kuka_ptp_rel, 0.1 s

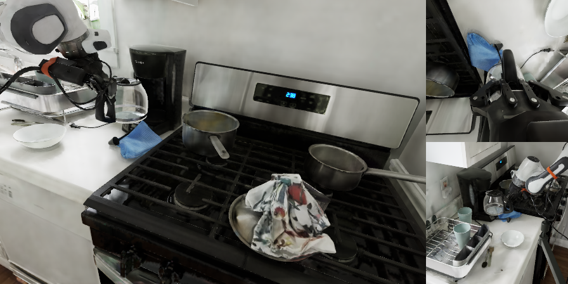R joints 28 -1 -22 -136 -3 164 5, 608 74 163, 46 6 -89, -9 100 2, 29. Camera 134 -545 408, 80 38 -46, 47 -87 11

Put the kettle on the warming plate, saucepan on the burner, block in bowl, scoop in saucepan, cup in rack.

PTP_REL {A1 -0.50, A2 1.81, A3 0.14, A4 2.23, A5 2.08, A6 -0.58, A7 -1.92}
GRIP(0.0)
